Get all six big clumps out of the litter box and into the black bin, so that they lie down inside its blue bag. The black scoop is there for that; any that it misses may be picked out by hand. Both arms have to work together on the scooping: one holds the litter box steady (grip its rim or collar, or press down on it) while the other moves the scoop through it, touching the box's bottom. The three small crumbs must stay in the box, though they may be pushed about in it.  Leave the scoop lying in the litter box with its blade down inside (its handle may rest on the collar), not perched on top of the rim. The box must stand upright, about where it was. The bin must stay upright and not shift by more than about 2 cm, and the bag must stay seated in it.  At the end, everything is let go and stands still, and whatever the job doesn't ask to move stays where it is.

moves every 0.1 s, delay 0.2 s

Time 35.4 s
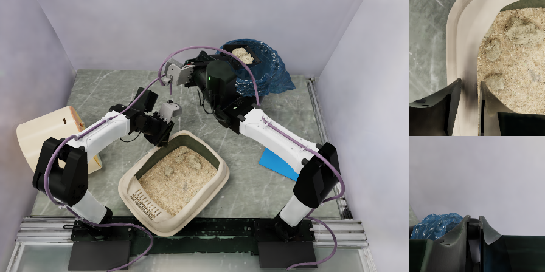C560 R499643408459504591528406517011 L469717372551583524565481427021

R517510530492502513490 L495508497
R516508531492502514490 L495508497
R518511531491504518490 L495508497
R522514531489505522490 L495508497
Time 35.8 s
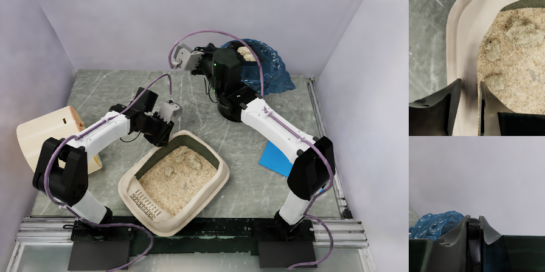C560 R505643419463505593538409520011 L469717372551583524565481427021

R520518526488504526490 L495508497
R519521522488503528490 L495508497
R521522518488502529490 L495508497
R521521515488501530490 L495508497
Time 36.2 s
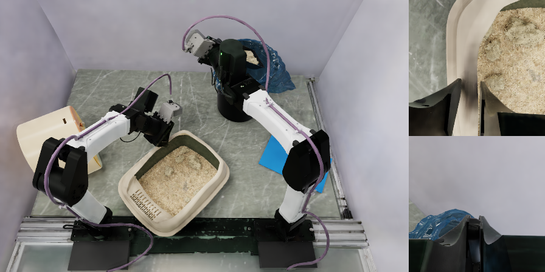C560 R513647429470506595556421523011 L469717372551583524565481427021

R525521514488499531490 L495508497
R528523513488499532490 L495508497
R530525512488498532490 L495508497
R530523511489497532490 L495508497
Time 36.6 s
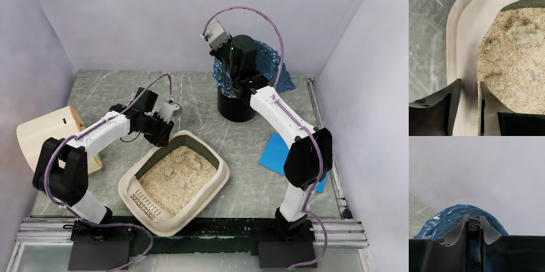C560 R520649433473507596574437525011 L469717372551583524565481427021

R528516509490496532490 L495508497
R526510508491496533490 L495508497
R524507506491496533490 L495508497
R522507505491495533490 L495508497
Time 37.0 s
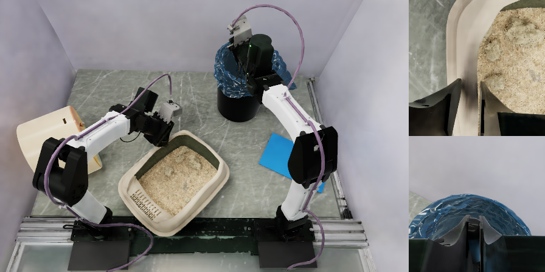C560 R533656438474510596590465528011 L469717372551583524565481427021

R521508504490495533490 L495508497
R521508505490495533490 L495508497
R522508506489496532490 L495508497
R520508506490496531490 L495508497
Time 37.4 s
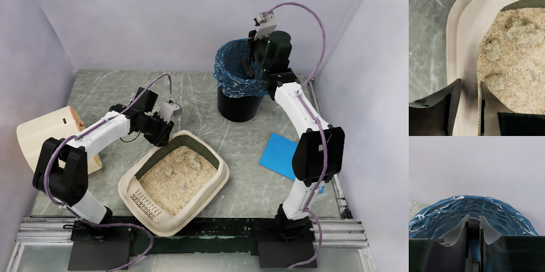C560 R543655441472507596596494528011 L469717372551583524565481427021

R513507505491496525490 L495508497
R510503504493496522490 L495508497
R508498503495496519490 L495508497
R508496503496496518490 L495508497
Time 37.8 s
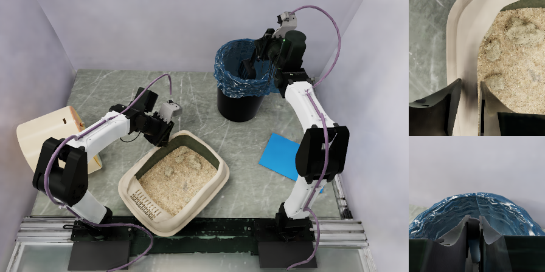C560 R551657443472508596594520526011 L469717372551583524565481427021

R508496503497496516490 L495508497
R508497503497497514490 L495508497
R509498503497497512490 L495508497
R508497503497498512490 L495508497
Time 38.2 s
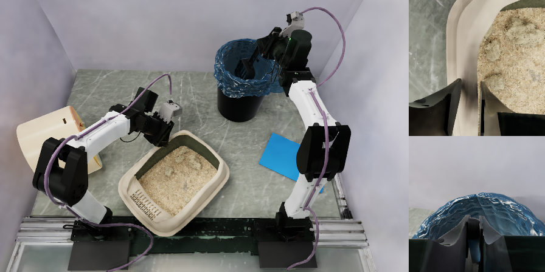C560 R553657444470508595590534526011 L469717372551583524565481427021

R508497503497498512490 L495508497
R507498502498498510490 L495508497
R505500501498497507490 L495508497
R502500501499497505490 L495508497
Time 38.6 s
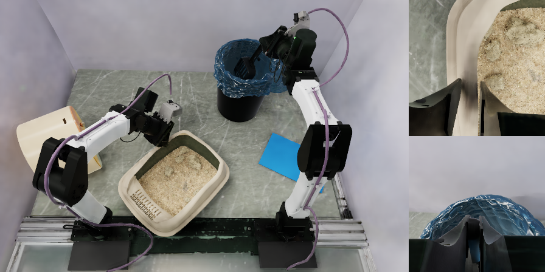C560 R556657445469507595587542525011 L469717372551583524565481427021

R501500501500497504490 L495508497
R501499501500498503490 L495508497
R502499500500498503490 L495508497
R502499500 L495508497
